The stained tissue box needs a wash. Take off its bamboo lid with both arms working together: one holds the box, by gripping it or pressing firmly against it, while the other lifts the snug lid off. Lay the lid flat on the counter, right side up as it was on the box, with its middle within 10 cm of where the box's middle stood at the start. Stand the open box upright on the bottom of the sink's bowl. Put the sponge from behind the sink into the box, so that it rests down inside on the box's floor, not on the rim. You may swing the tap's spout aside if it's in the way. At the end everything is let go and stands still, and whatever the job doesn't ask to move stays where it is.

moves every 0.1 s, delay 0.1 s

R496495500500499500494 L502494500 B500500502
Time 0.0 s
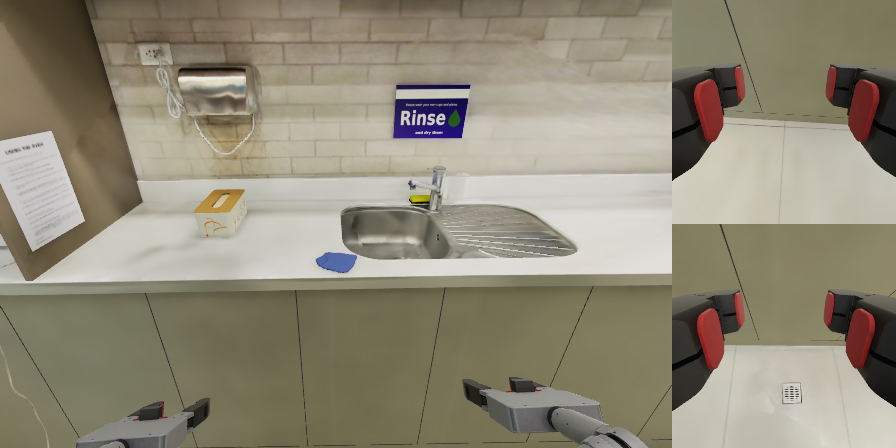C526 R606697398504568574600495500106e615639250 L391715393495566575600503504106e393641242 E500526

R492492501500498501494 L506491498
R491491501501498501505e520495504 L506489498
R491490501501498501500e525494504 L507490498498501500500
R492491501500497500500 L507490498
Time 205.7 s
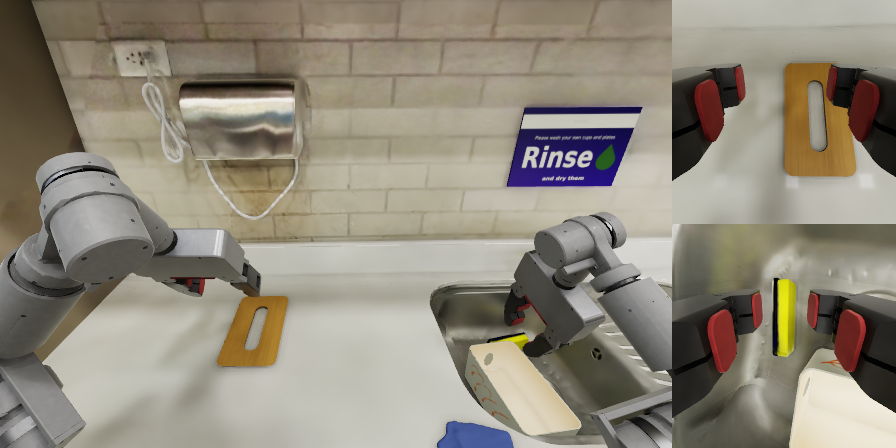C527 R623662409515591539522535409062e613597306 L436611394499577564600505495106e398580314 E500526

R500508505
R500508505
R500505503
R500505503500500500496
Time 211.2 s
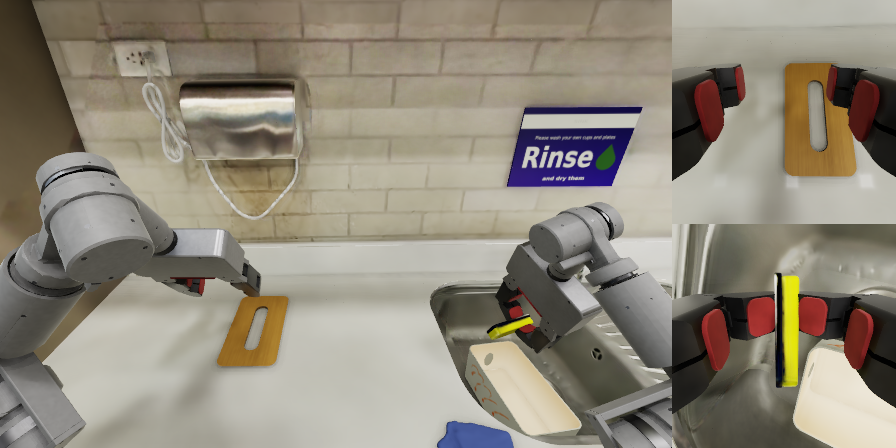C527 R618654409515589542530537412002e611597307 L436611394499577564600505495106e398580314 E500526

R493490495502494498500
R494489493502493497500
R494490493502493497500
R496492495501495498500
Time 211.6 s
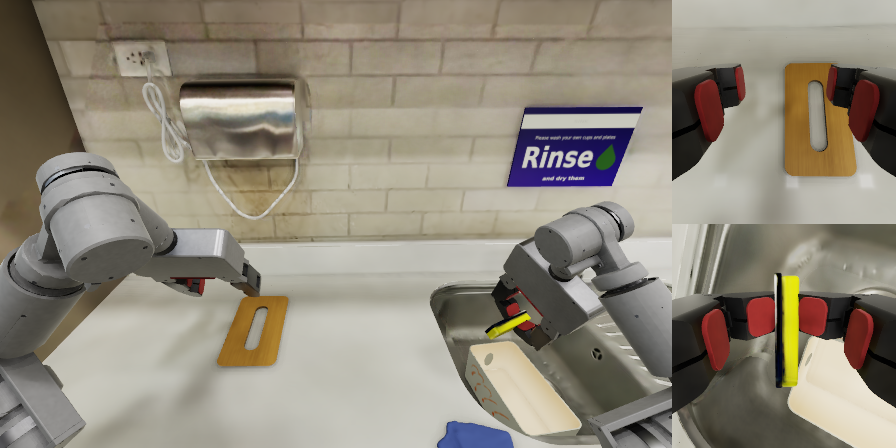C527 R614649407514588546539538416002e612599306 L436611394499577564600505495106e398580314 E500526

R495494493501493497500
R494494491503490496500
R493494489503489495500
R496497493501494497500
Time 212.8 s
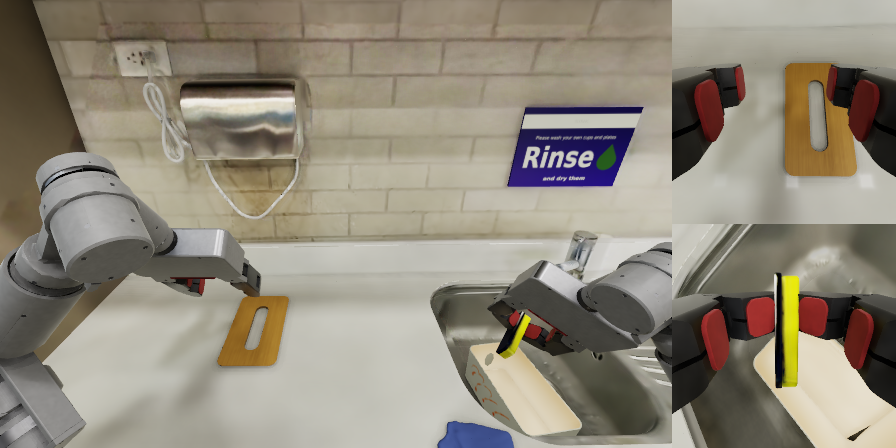C527 R607643395507580560576535445002e621611295 L436611394499577564600505495106e398580314 E500526

R495496489503489496500
R495497488503489495500
R494498488503488495500
R495499490503489496500
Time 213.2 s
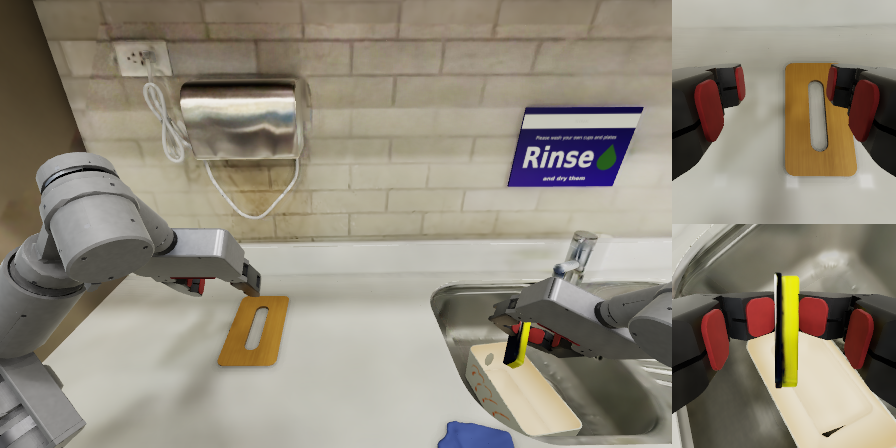C527 R605641390501576564586531461002e626614289 L436611394499577564600505495106e398580314 E500526

R495499489503489495500
R495499487503487494500
R496500490502490496500
R497501490502490496500e506508484
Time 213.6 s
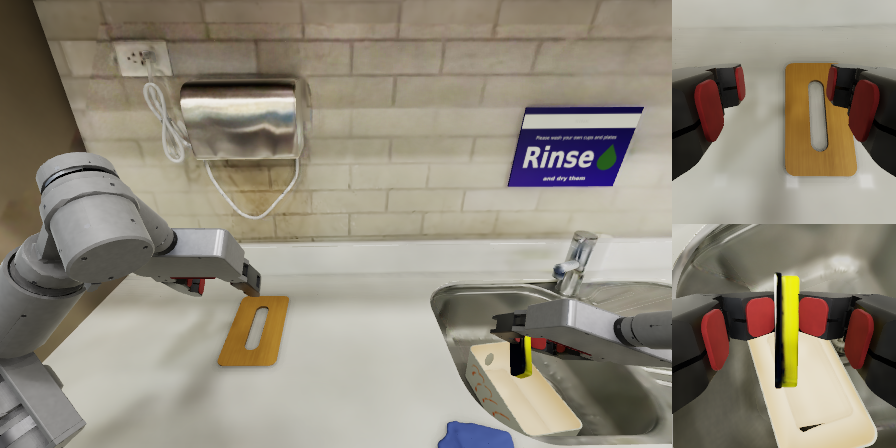C527 R603641385495574568594526478002e632618282 L437611394499577564600505495106e398580314 E500526

R496501488503487495500e509510479
R497501491503491496500
R498502491503492496500
R497503489503489496500
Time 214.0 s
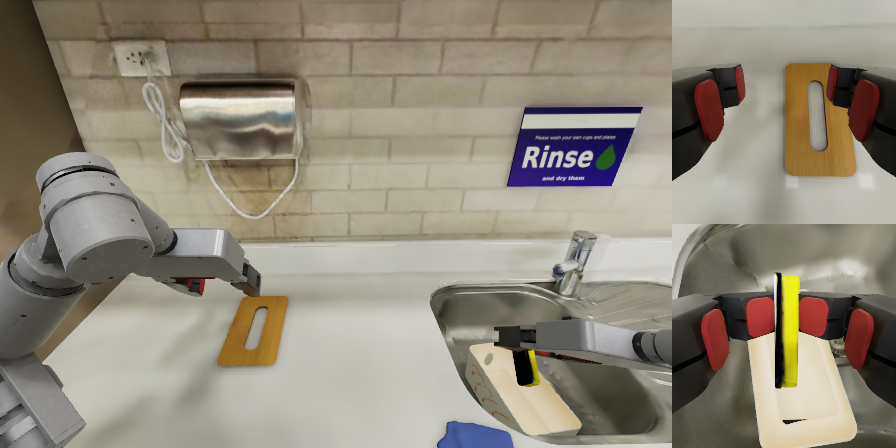C527 R601641381489571570598521494002e634621275 L436611394499577564600505495106e398580314 E500526

R498503490502490496500
R498503492502492496500
R497503492502492497500
R497502491502492497500e499490462
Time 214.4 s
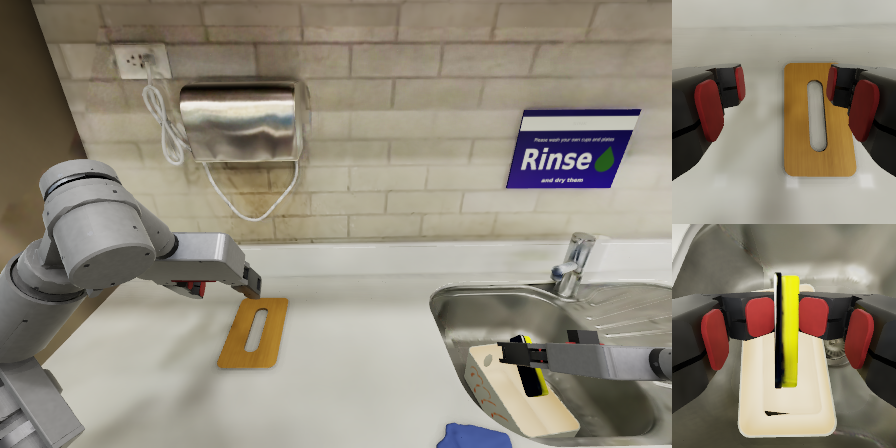C526 R599643381483570570599514509002e632624270 L435611397499577564600505495106e396580316 E500526

R497501493502493497500e506492473
R499501494502494498500 L501503499
R499502494502495498500 L501507499
R499502494502495497500e524483472 L500507500
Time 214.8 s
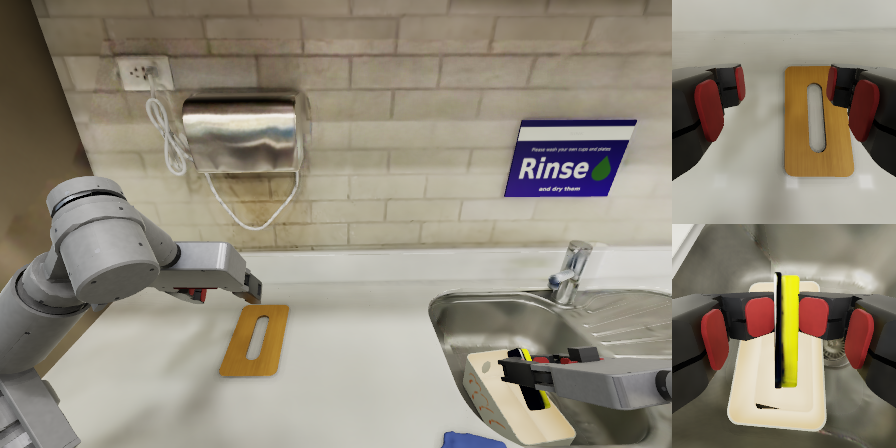C526 R600649376478568570597510520002e634627257 L436614393499577564600505496106e397581311 E500526

R499501495501495498500e529482480 L500505499
R500502495501496498500 L500504500
R499501496501496498500 L500504500
R499501497501497498500e520487489 L500504500
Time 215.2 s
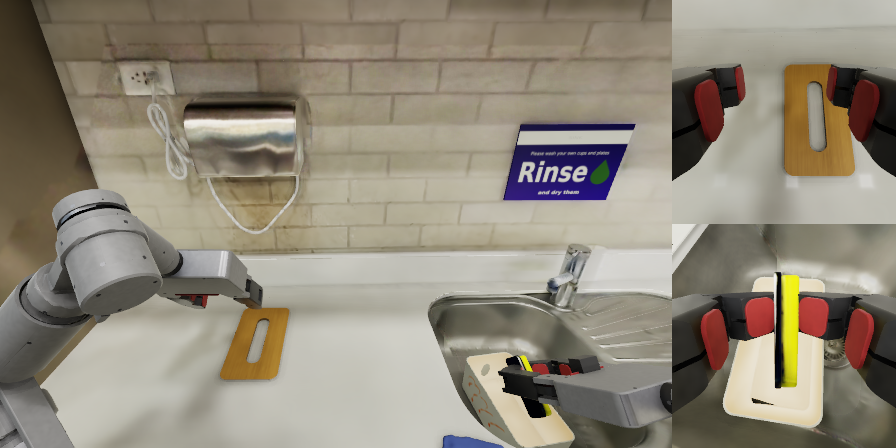C527 R597656373476568570596507526002e639628248 L434622394499577564600505495106e393589312 E500526

R500501497501498499500e519486489 L500502500
R500501496501497499500
R499501496501496498500
R499501497501496498500e521481489
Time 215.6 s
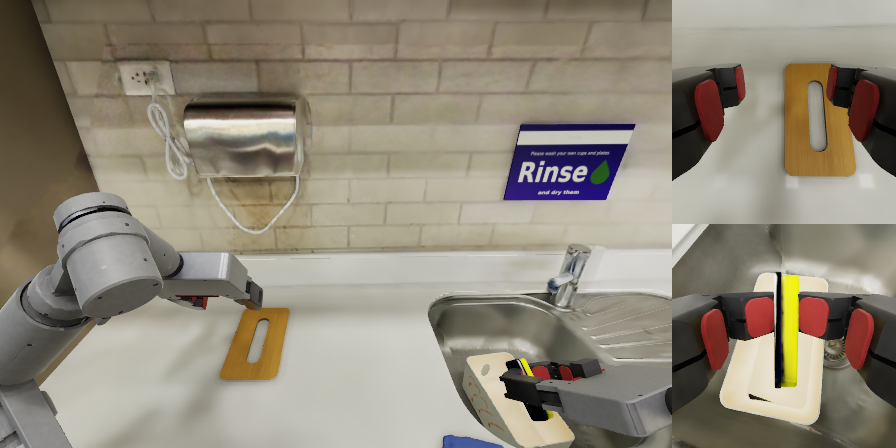C527 R597657371474567569595505531002e647624243 L434622394499577564600505495106e393589312 E500526

R500501497501497498500e522480488
R500501496501497498500
R500501496501496498500
R499501496501496499500e521475489
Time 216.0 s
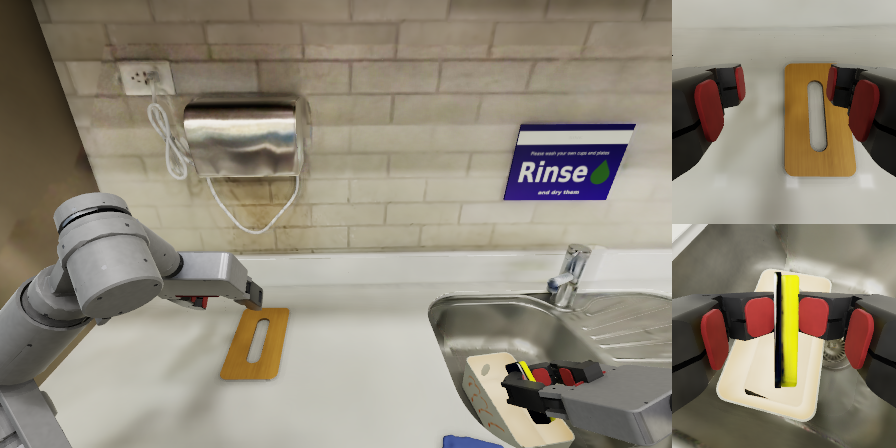C527 R596657370472567569593502536002e654617239 L434623394499577564600505495106e393589311 E500526

R500501497e519476492
hold
hold
hold
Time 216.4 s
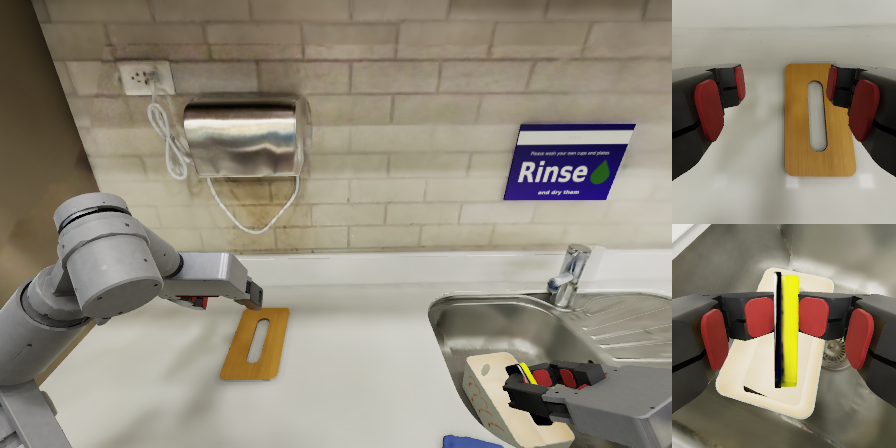C527 R596657369471566569592501539002e659610236 L434623394499577564600505495106e393589311 E500526

hold
R499502501
R498505501500499499500
R498506500e510485498
R498506500e513480497
